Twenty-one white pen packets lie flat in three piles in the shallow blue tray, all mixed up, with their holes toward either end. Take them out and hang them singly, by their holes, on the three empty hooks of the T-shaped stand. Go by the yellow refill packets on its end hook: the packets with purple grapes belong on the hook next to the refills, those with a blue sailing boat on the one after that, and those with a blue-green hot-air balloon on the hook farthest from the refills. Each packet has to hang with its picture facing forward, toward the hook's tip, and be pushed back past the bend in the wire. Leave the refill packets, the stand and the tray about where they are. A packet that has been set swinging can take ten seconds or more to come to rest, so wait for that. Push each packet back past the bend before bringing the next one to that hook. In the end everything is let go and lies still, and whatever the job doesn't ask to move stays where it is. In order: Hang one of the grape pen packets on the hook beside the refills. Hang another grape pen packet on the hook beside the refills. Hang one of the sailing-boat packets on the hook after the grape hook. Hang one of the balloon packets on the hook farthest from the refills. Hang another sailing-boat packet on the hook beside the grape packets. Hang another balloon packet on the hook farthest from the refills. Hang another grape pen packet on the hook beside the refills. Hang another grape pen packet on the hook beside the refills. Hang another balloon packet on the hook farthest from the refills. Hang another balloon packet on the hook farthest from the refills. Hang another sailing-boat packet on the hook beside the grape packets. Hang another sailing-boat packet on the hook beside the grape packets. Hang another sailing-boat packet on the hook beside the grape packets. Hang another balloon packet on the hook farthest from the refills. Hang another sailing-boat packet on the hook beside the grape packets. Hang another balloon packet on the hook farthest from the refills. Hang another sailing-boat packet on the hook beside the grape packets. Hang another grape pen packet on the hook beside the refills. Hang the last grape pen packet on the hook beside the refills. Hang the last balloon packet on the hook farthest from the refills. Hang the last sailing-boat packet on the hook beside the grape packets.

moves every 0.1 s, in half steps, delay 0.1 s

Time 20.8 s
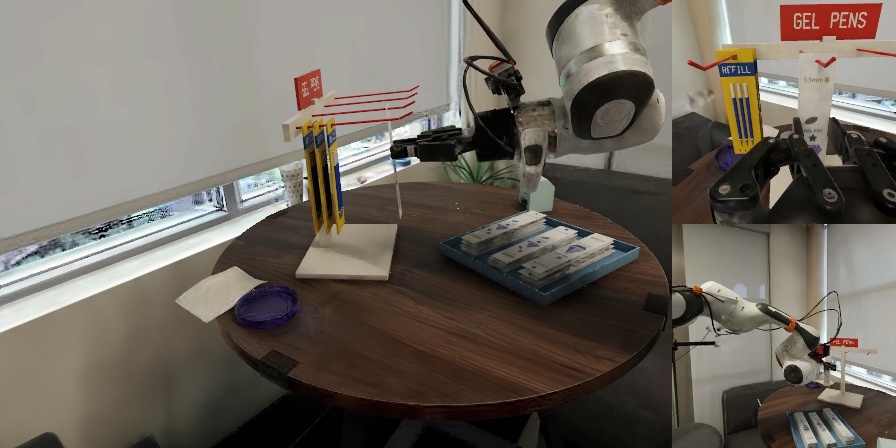C523 R517541425402507521521502598032e645479332

R466498509507496515490
R473496508506498508490
R477496503507498505490
R477496503505498503490
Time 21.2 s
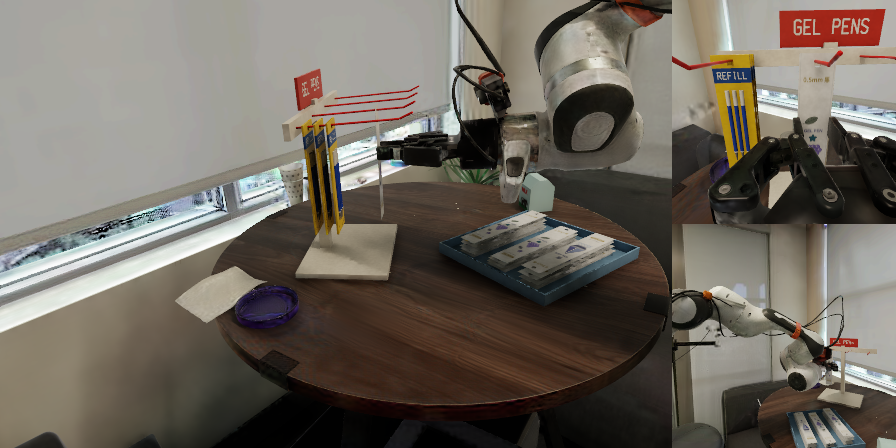C523 R513541426402502521521502598032e642481335

R478498502505498503490
R477498503
R483498501
R487498500
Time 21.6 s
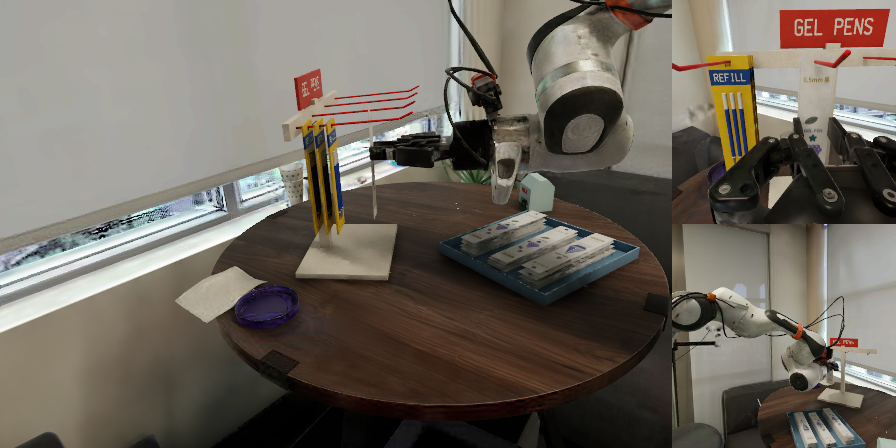C523 R510541427402501521521502598032e640482337

R494498499
R496496498
R499496498
R499496498
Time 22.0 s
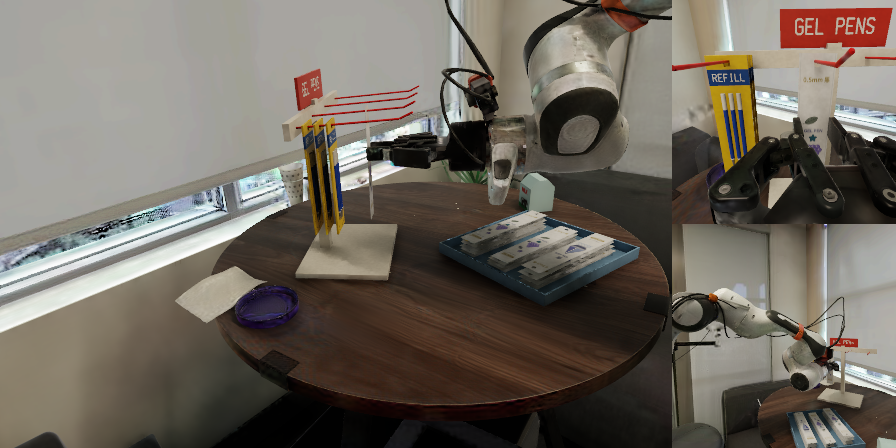C523 R509541427402500520520502598032e640482337

hold
hold
hold
hold
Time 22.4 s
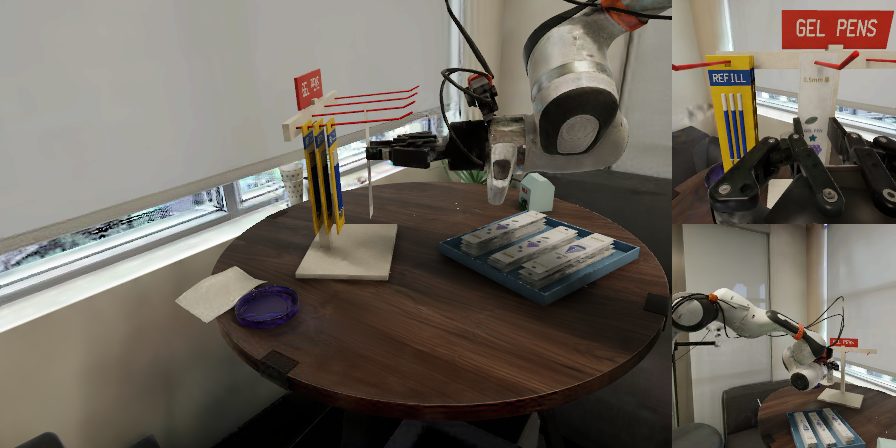C523 R509540427402500520520500598032e640482337

hold
hold
hold
hold
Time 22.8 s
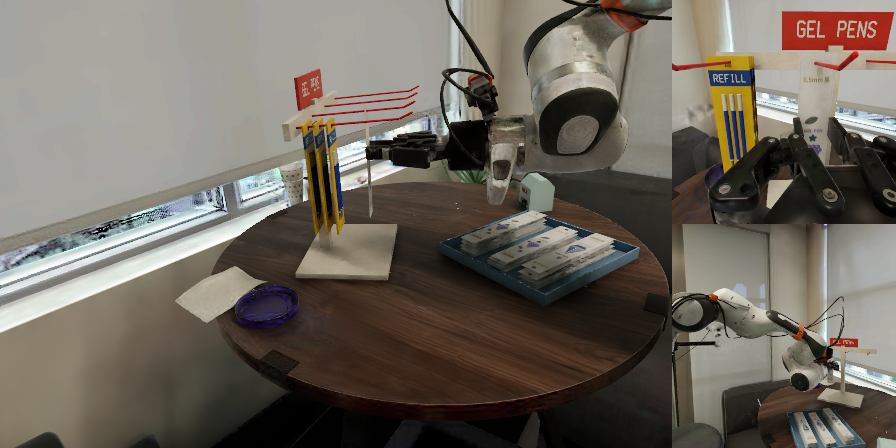C523 R509540427402500520520500598032e639482337

hold
hold
R500502497500500500515
R502502499500500500515
R531502494500500500515
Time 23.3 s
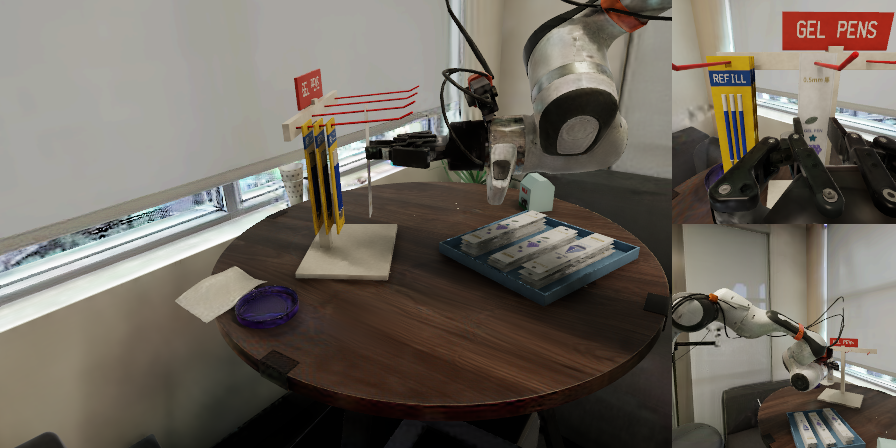C523 R509540427402499520520500598035e639482337

R558500487500500500509
R580504485504490486500
R593504480510482471500
R596504480515474460500
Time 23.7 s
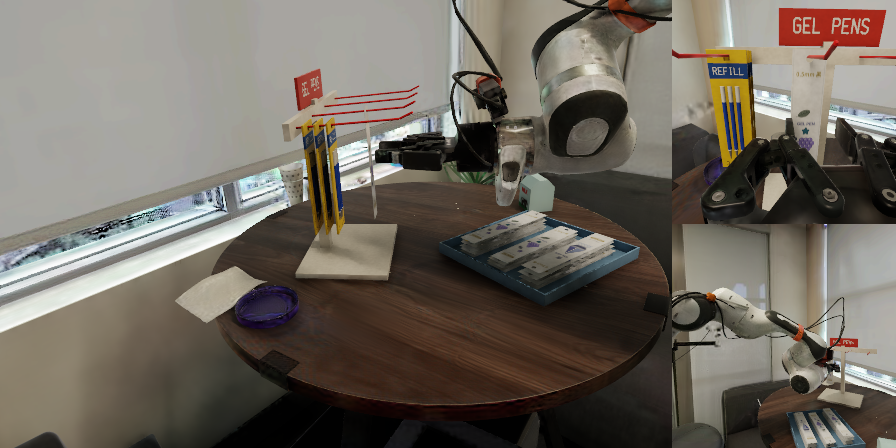C523 R514542427402502519519498598047e641481336

R594504484516472456500
R591512489517472454500
R589520493516474452500
R584524497516474452500
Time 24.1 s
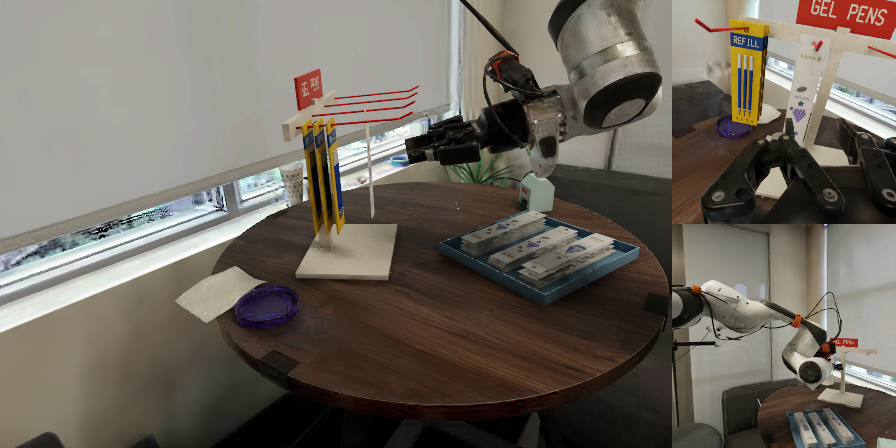C523 R526543427402521506503485599047e647479334

R582524501516474452500
R580522508516474452500
R578520515517474454500
R576520519517474454500
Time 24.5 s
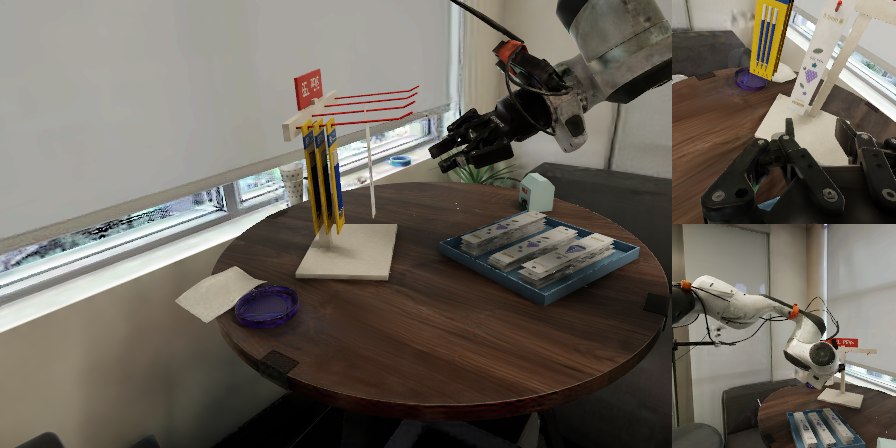C523 R537548427410544495484477596047e650478333

R575520520517474454500
R573524524518474452500
R571526528518474452500
R569530532519474449500
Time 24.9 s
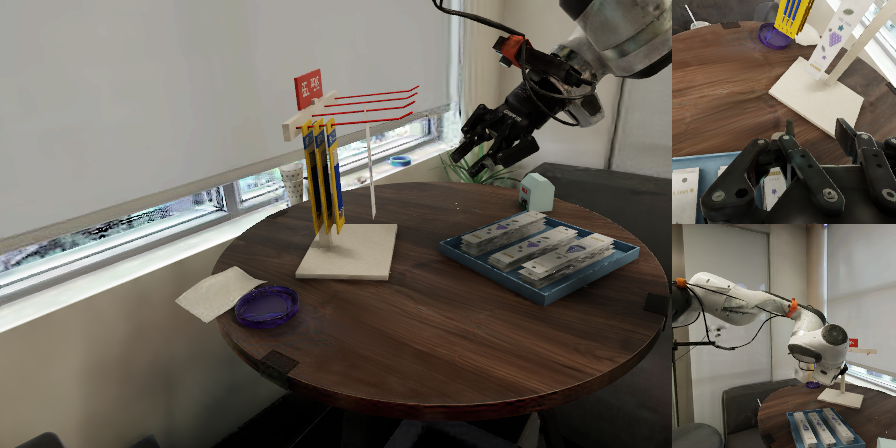C523 R548552429424563488464473589047e651478334

R567532536519476449500
R565534538520476451500
R564536539520476451500
R562538540520476451500
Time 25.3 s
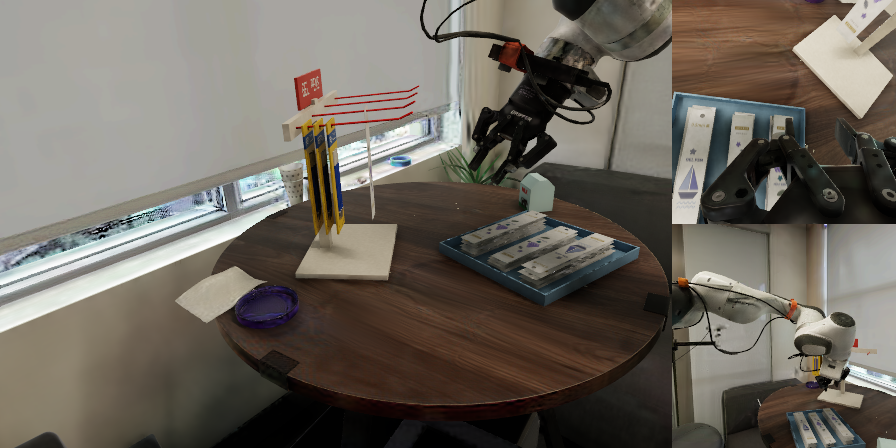C523 R557558431443581486445475580047e650479336

R561538541521476450500
R557540539523476451500
R553542537523476451500
R544546534523476451500
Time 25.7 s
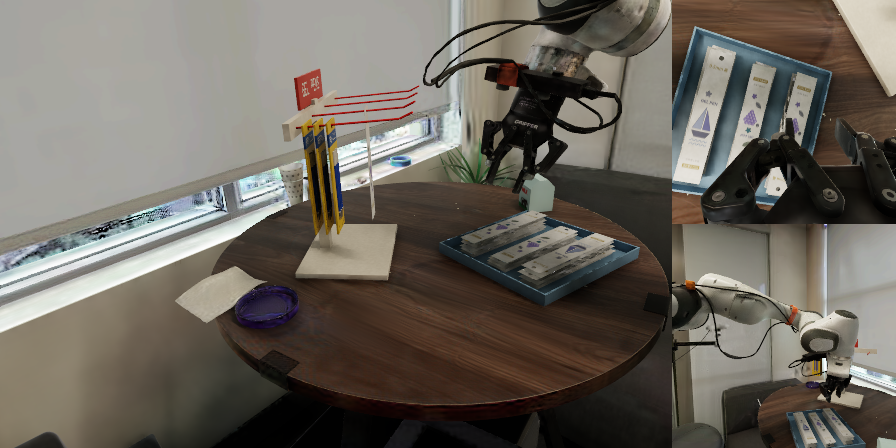C523 R567566434465593488429482568047e647481339

R539546533522476454500
R525532529518484465500
R517526525518484465500
R513522526520484467500
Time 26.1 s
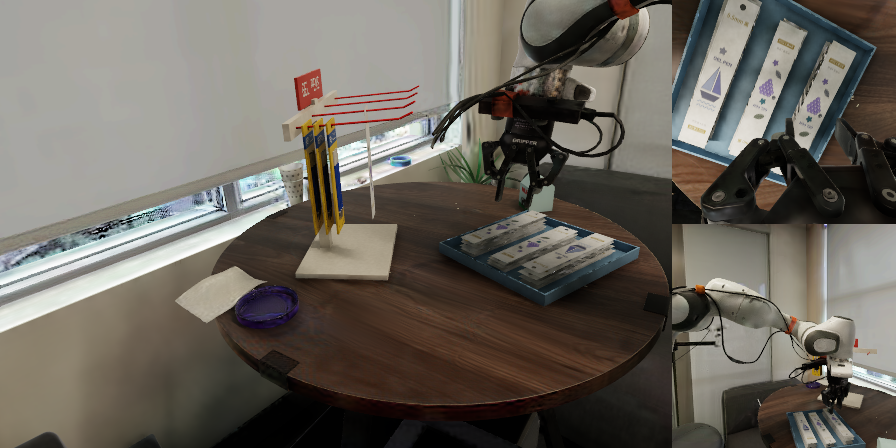C523 R572574436486599492418493557047e644482341

R509512524516488472500
R503502520515446483500
R502492522511404491500
R505486522510374497500
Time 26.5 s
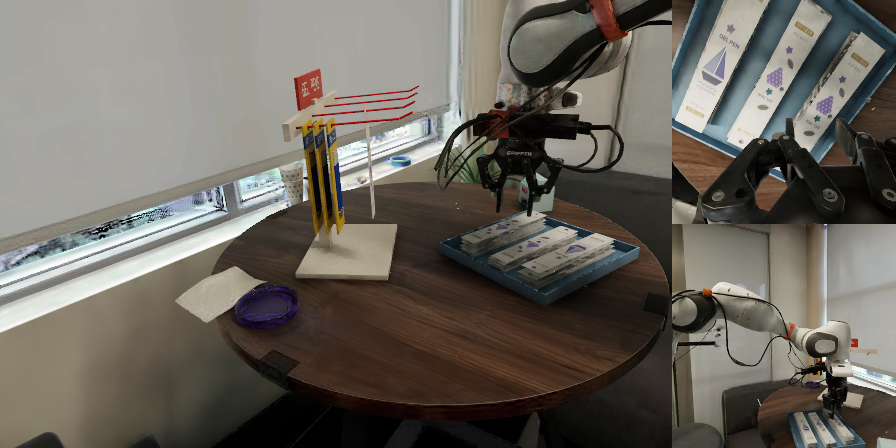C523 R573578437497600496409499542047e641483342

R503484520508396497500
R504484518509388498500
R502484519509372498500
R501484517509358498500
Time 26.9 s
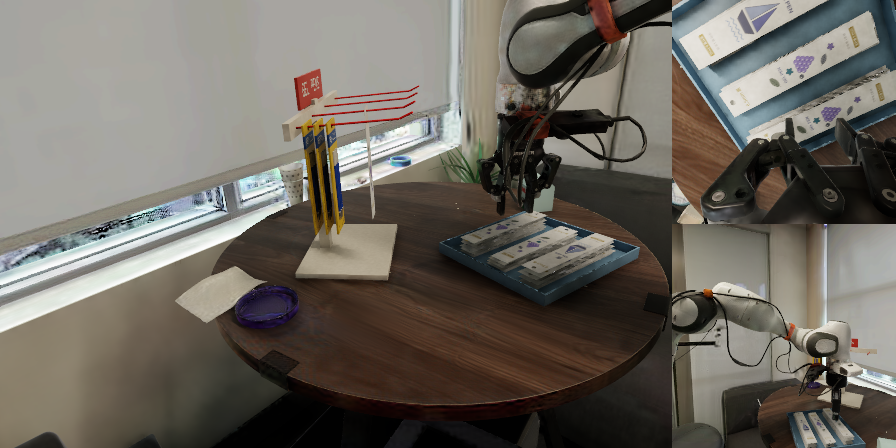C523 R573578437498600497401498486047e641484342

R502484519507390499500
R502484519507384499500
R502484519509372498500
R502484519509358498500
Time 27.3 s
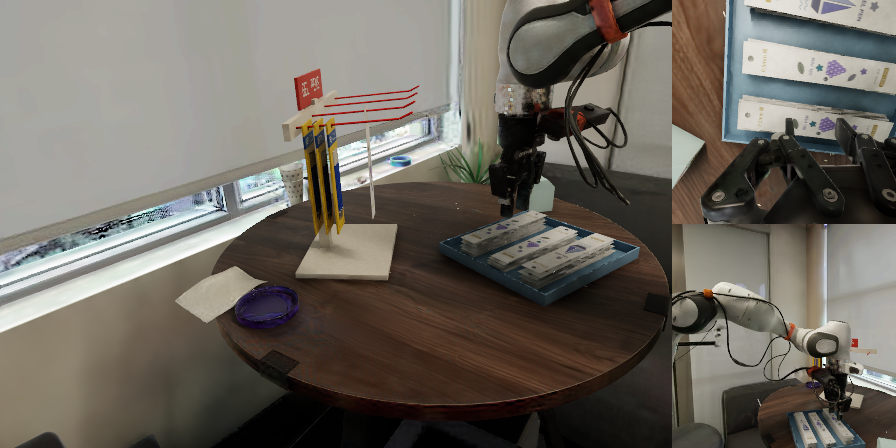C523 R573578437498600497428497431047e641484343

R501484517509390498500
R502484519507386499500
R502484519507372499500
R502484519509358498500
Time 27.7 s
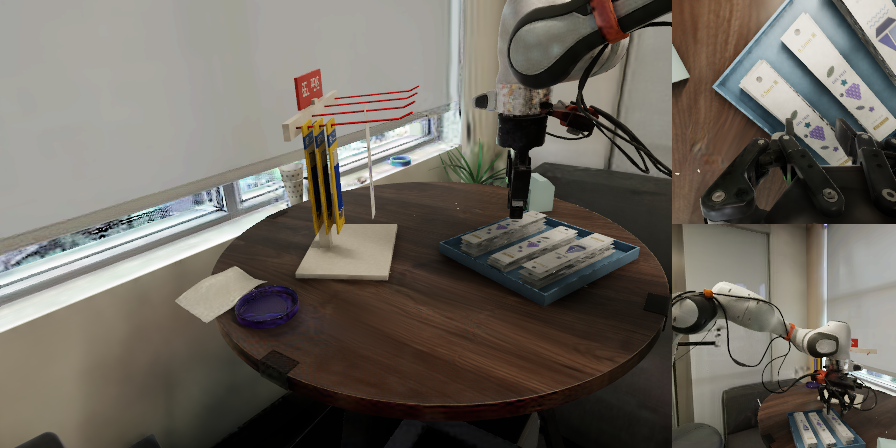C523 R573578437499600497481497402047e642484343

R502484519509390498500
R501492520509426498500
R499500518507454499500
R499504518506468498500
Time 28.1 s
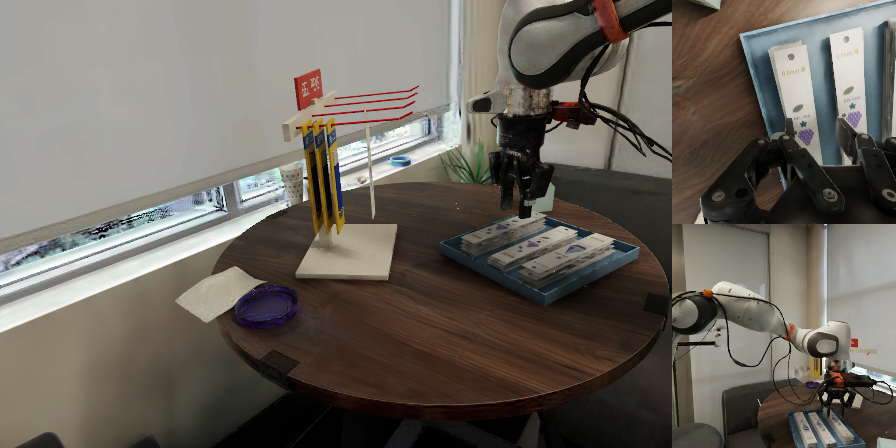C523 R573579437499600497533498406047e642484344

R501508520507476499500
R501508520509480498500
R499508521510480500500
R499506521510482500500
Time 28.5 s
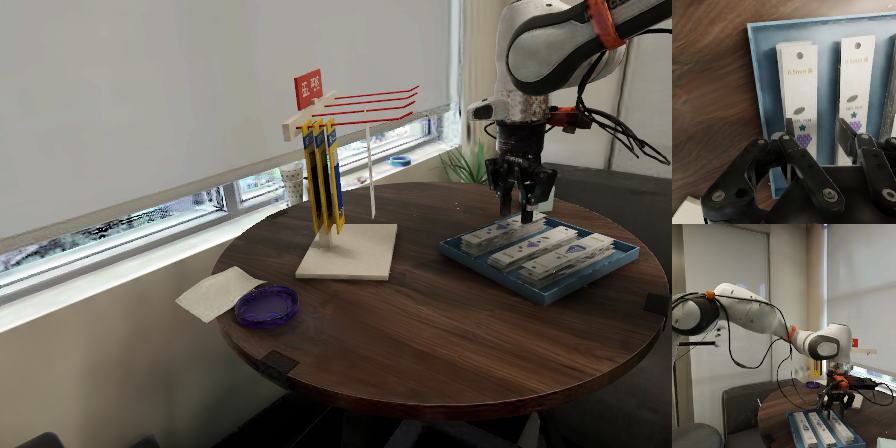C523 R574581436500600496544497410047e642484345

R496502521511488501500
R497496522511492501500
R497494522511494501500
R497492522511496501500
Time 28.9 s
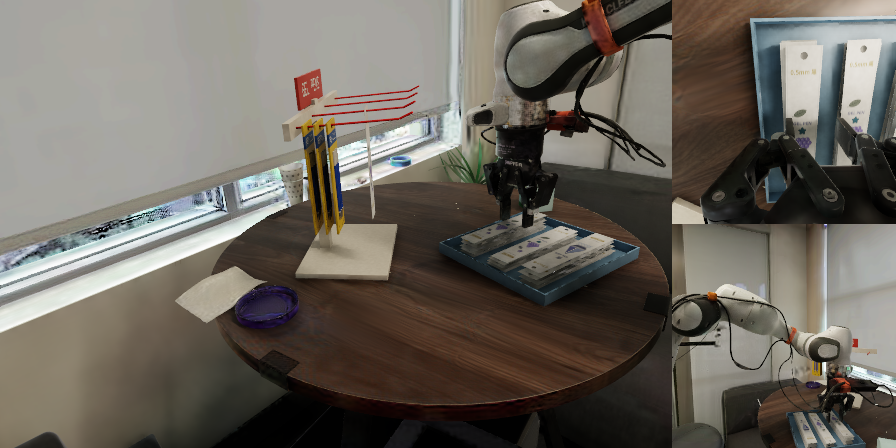C523 R574583436501600496548496412047e642485345

R497490522511496501500
R497490522511496501500
R496492518510496503500
R497494510507498502500
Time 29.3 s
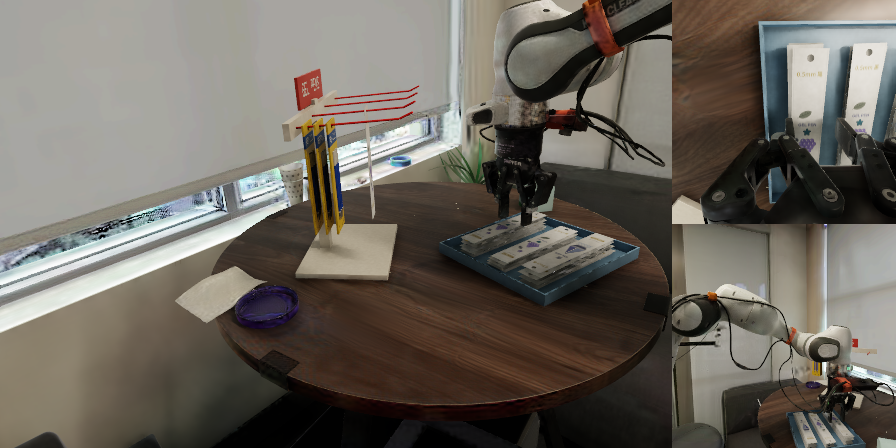C523 R574582438501600498549498413047e642485345

R500496503
hold
R503498495
R503498495
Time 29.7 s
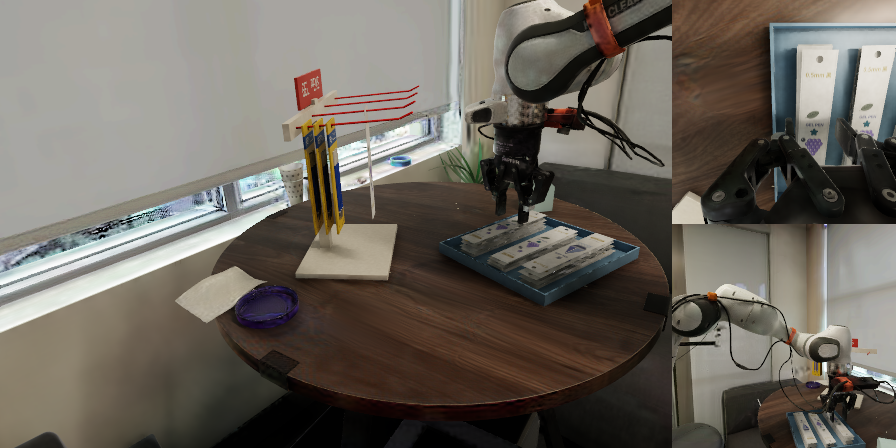C523 R573582439500600501550501413047e642485346

R503498495
R503496498
hold
hold
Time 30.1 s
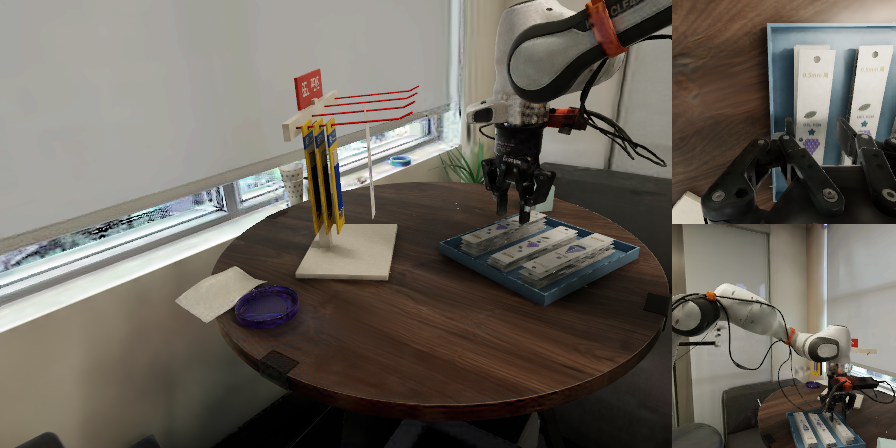C523 R573582439500600501550501413047e642484345

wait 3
R501508502
R502514503
R504518505500502500500
R502516506
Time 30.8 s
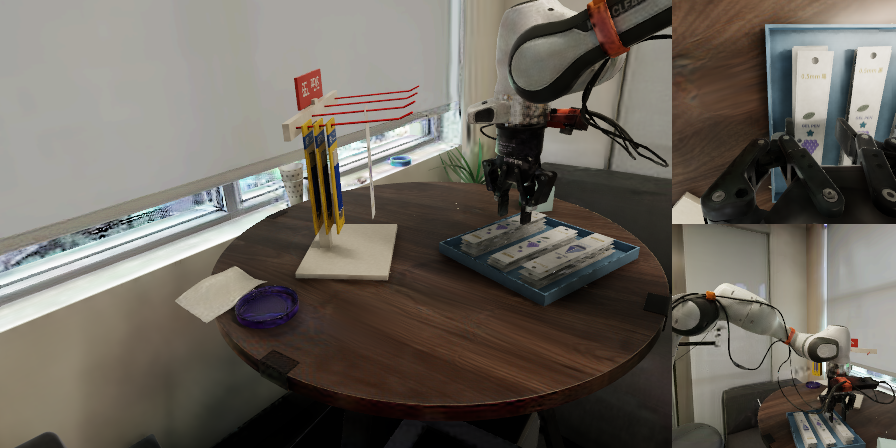C523 R574582439500600501549501413047e643484345

R499512506
R497508505
R497506505
R497506505
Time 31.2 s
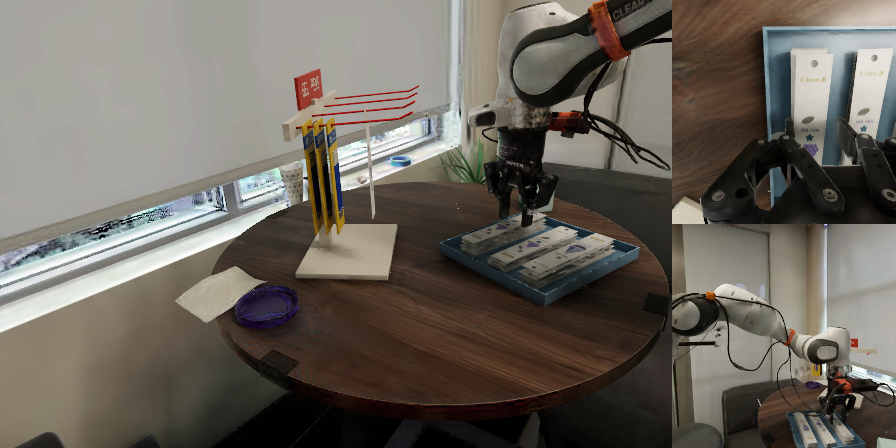C523 R574584439500600501549501413047e643484345

R497506505
R497506505
R498504504
R498502504
R498500504
R498498504
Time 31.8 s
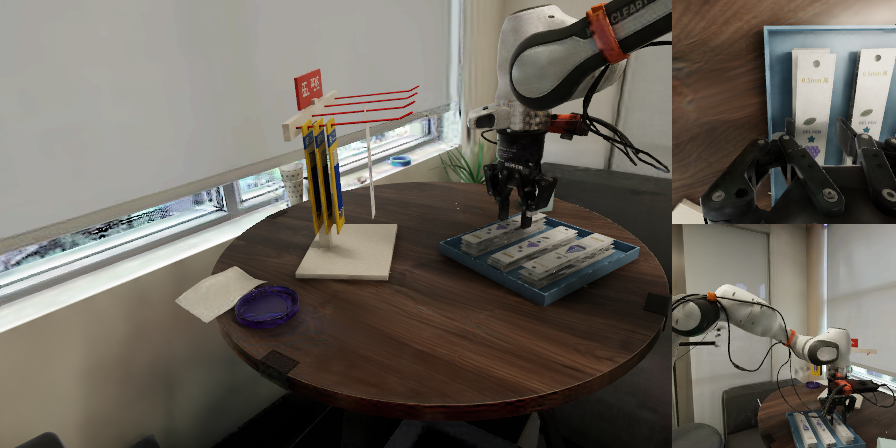C523 R574584439500600501549501413047e642485345

R497498502
R497498502
R497498502
R497498502
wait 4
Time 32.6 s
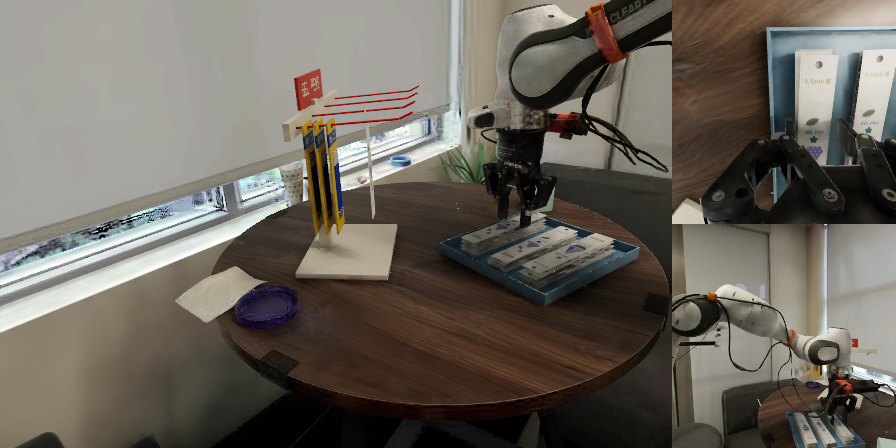C523 R574584440499600501549501413047e642485346

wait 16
R500496497
hold
hold
hold
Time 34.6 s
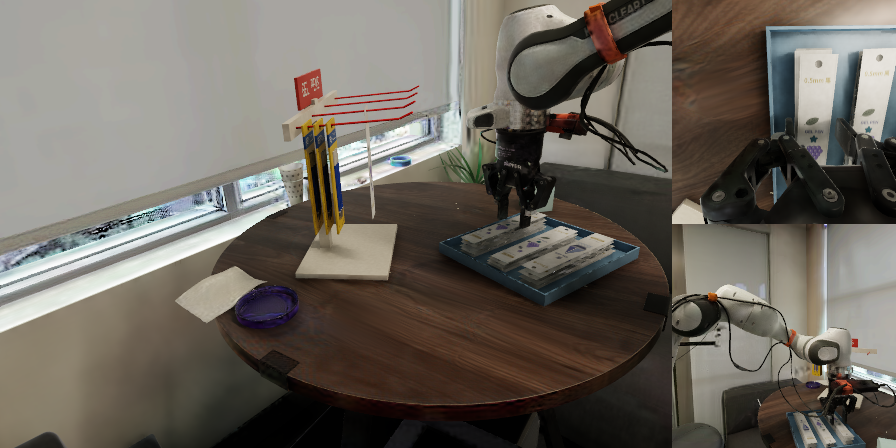C523 R574584440500600501549501413047e642485346

hold
R502500499500502500460
R502500499500502500460
R502500499500500500460
R502500499500500500465
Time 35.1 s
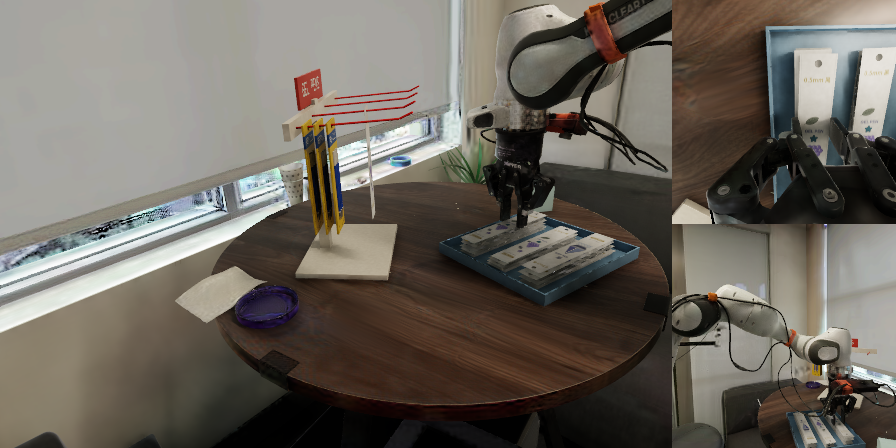C523 R574584439500600501548501412034e642485346

R502500499500500500468
R502500499500500500468
R502470499500500500468
R502440499
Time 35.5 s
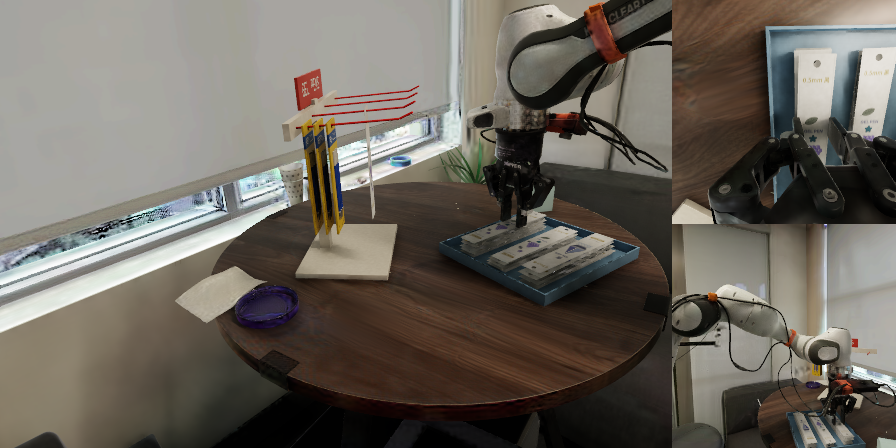C523 R574584439500600501548501412032e642485345

R500420500501516502490
R500412500501532502490
R499438498500576503490
R499468498500614503490
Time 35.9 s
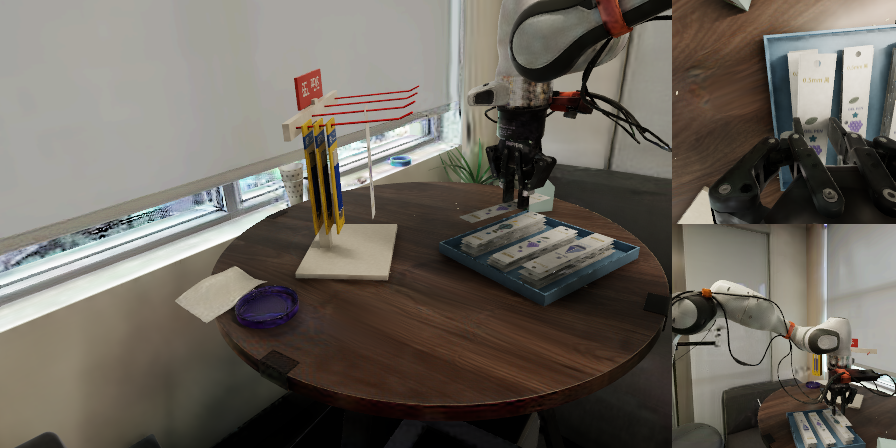C523 R574574440500600501539501408032e643483344

R496492498497634502490
R493504498497604502490
R492506499497612502490
R492506499497626505490
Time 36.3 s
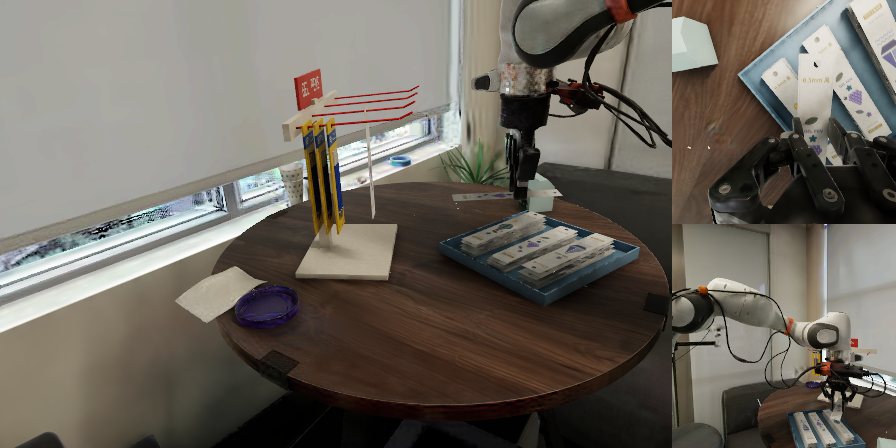C523 R575570439501600502482502402032e644483342

R492506499497640505490
R493506501498608504490
R492506499498612504490
R492506499498626504490
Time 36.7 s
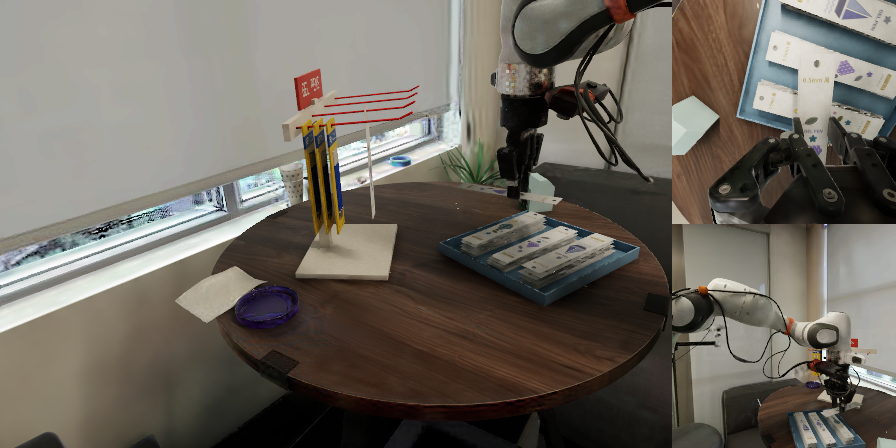C523 R575570440501600501428501431032e643483342

R492506499498638504490
R492506499498608504490
R492506499498614504490
R492506499497626505490
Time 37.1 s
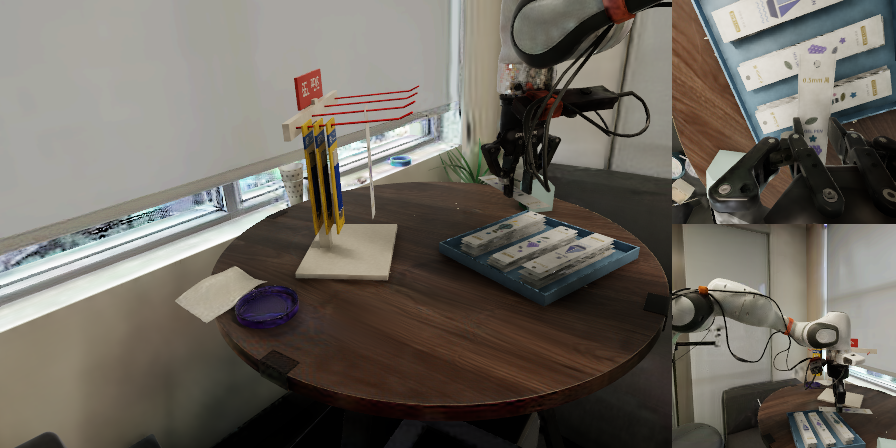C523 R575570440501600501401501486032e643483341

R492506499497638505490
R492508499498608504490
R492508499498612504490
R492508496498626504490
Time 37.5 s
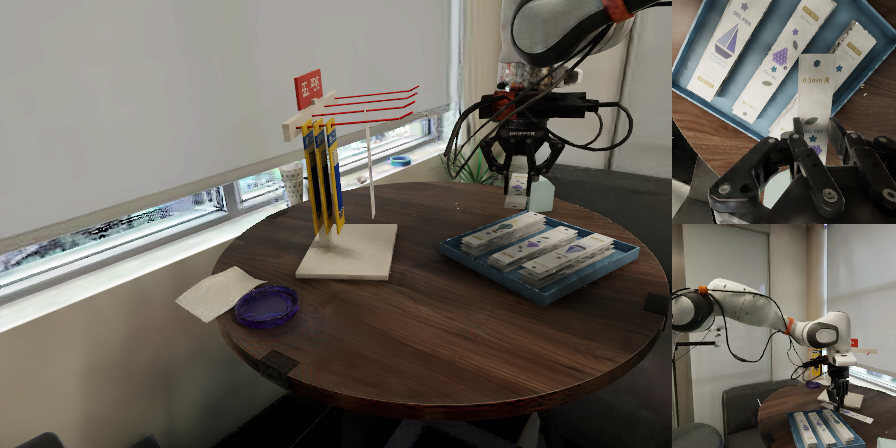C523 R575570440500600501411500547032e642483341

R485486491491606517490
R479464486488576533490
R471444480486550544490
R469432474488538550490
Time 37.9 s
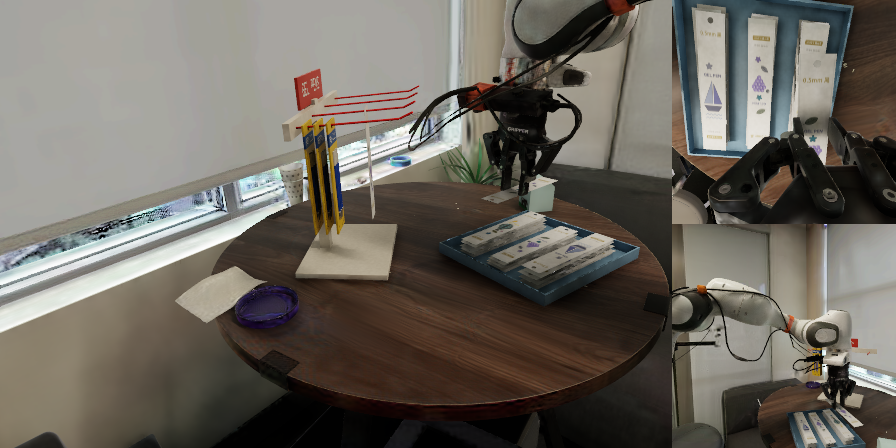C523 R573568439493600498444497583032e643482340

R464436465490532551490
R461442460491532553490
R458450457491532553490
R457456455490532551490
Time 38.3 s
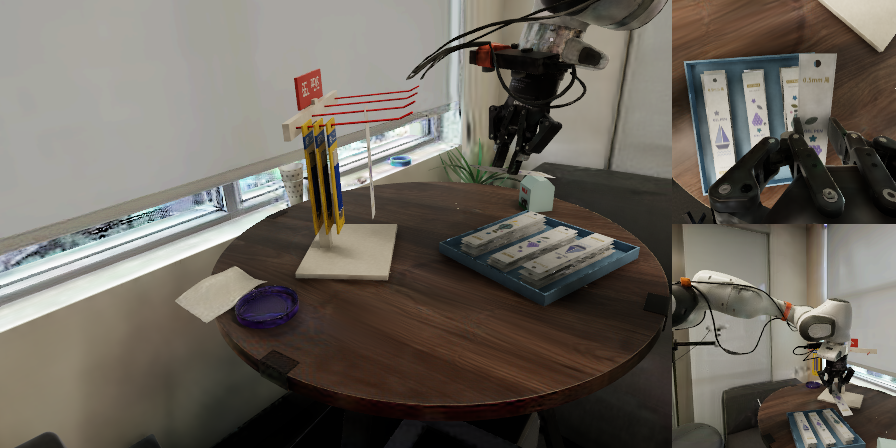C523 R566556435468594495460491591032e649479335

R457458455491532550490
R455460456491532550490
R451460457491532550490
R448462454491532550490
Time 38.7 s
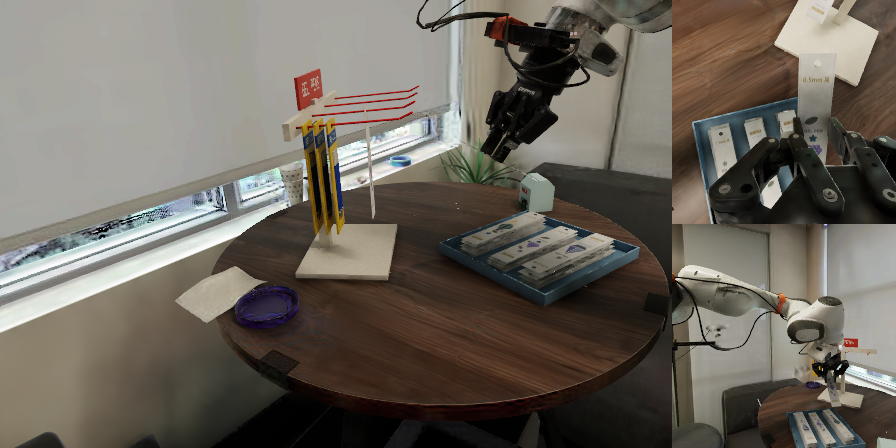C523 R558548430444583496477489597032e654476329

R446464458493530549490
R446468461493530549490
R448474467495530545490
R456480474495528539490
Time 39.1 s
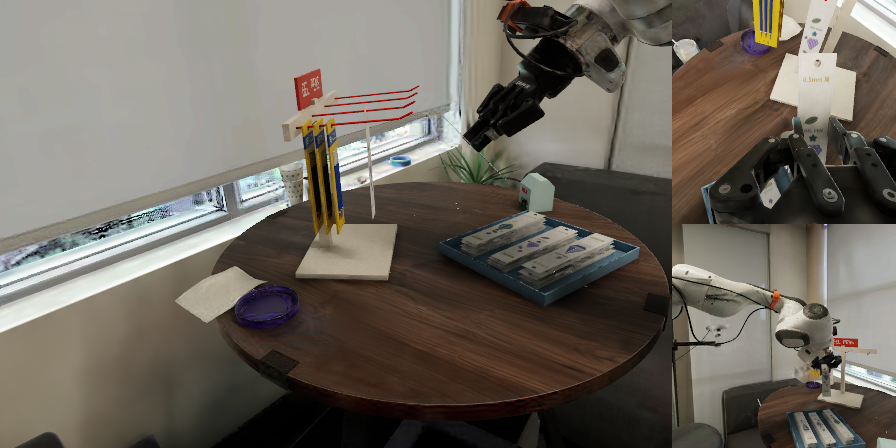C523 R548541424424565500494492599032e658475324

R467488480498524532490
R473494488498522530490
R481498495500520526490
R486502498500520523490
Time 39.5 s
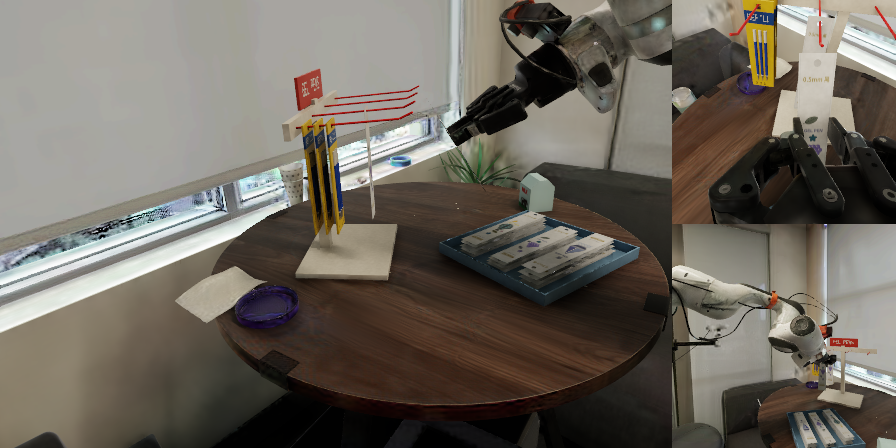C523 R540537421413550506505496600032e659475322

R490504500499518518490
R497508500500514513490
R497510502500514510490
R495510504502514512490
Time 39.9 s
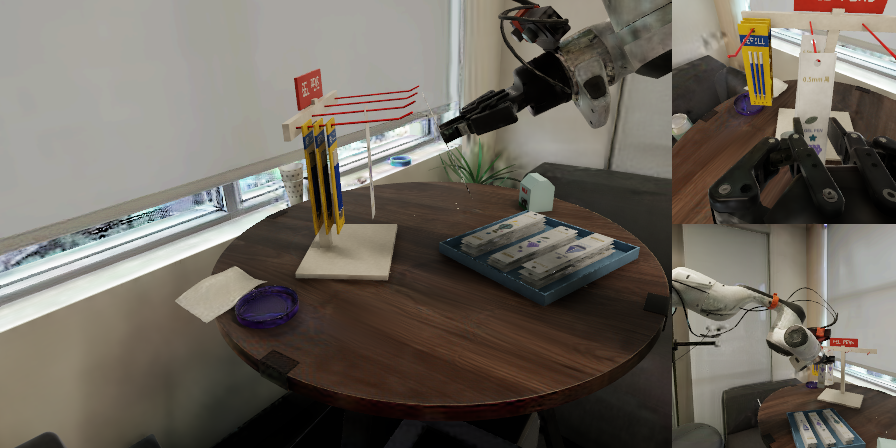C523 R537536421409540511512500599032e659475322

R492512503500514513490
R495516504502512509490
R501520507502510503490
R503522508503508498490
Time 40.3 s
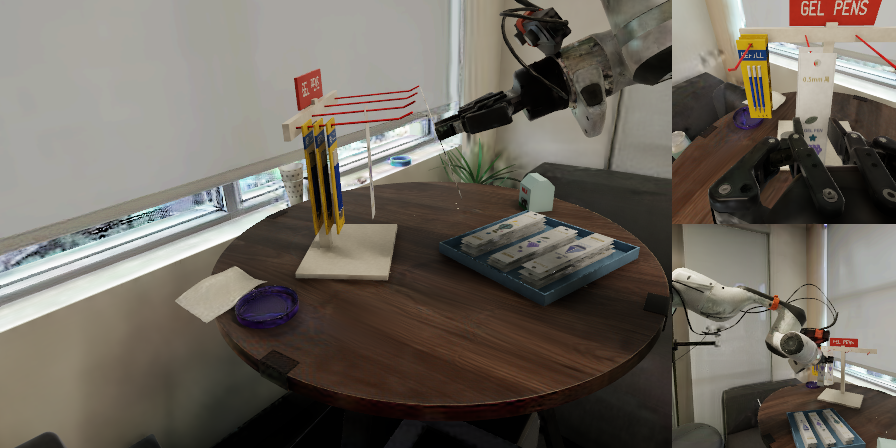C523 R535534420407533514515502599032e659475322

R506522508502508496490
R505520506502508496490
R505520506502506496490
R504518505503504498490
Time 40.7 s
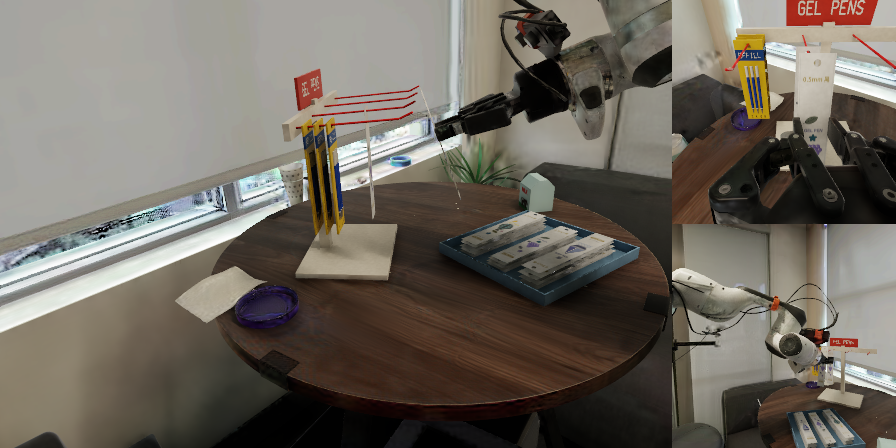C523 R535535421407533515517502599032e658475322

R504514505
R504506505
R504502502
R504498502
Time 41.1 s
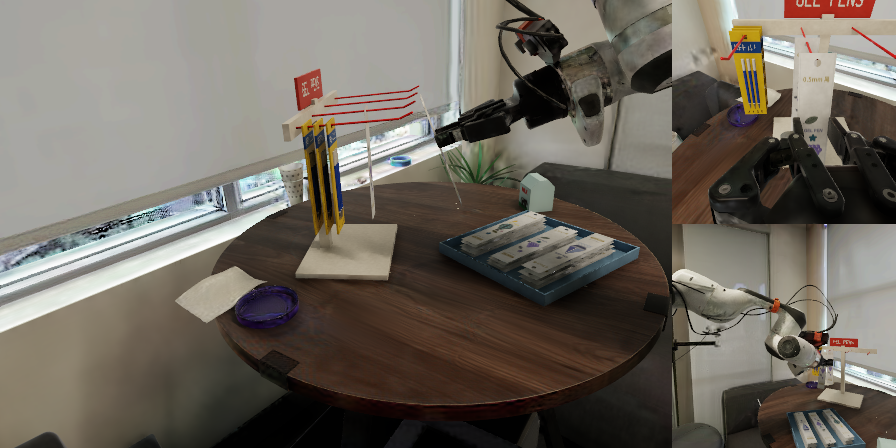C523 R535537421407534517518501598032e658475322

R503496500
hold
hold
hold
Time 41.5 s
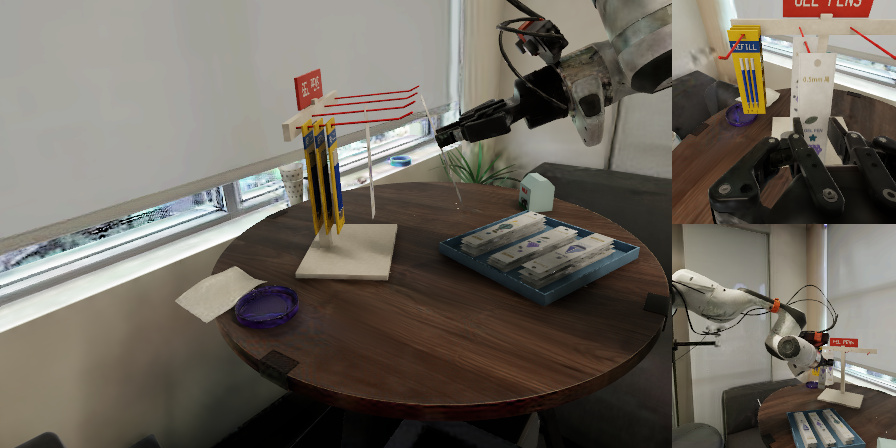C523 R536537422408534517519500598032e658475322

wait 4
R493498501
R488500502
R487500503
R488500504
R489500506
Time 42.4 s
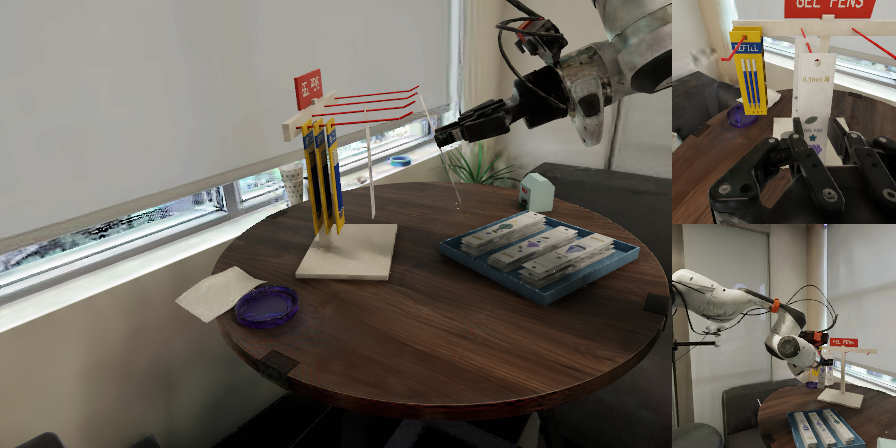C523 R535537421407534517518501598032e658475322

R491500507
R491500507
R492500509
R491502507
R491502507
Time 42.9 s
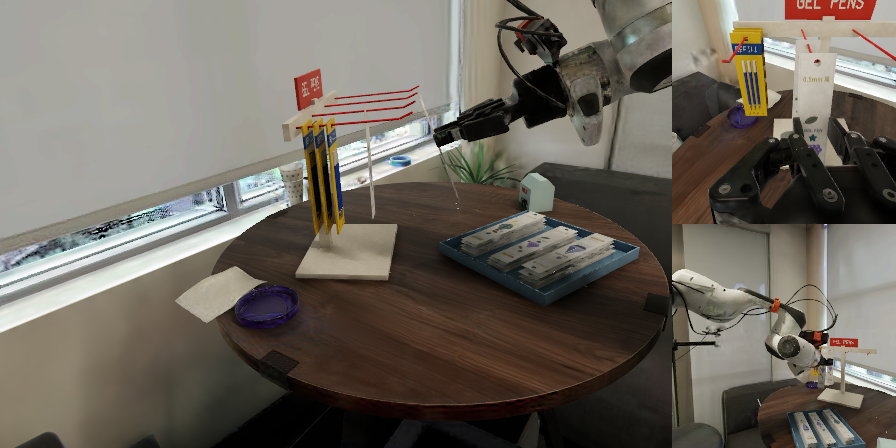C523 R535537421407533517518500598032e658475322

R494504505
R495502504
hold
hold
